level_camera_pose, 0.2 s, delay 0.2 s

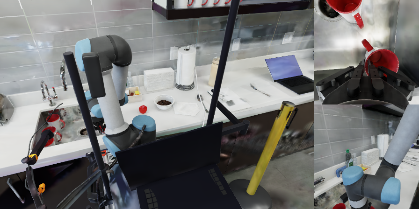R -374 919 982, 10 100 2, 95 -10 28, 8. Camera 885, 0 58 81, 100 0 0
R406730495510600502595490528008

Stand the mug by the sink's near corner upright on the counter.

R406701496509600501598491515000
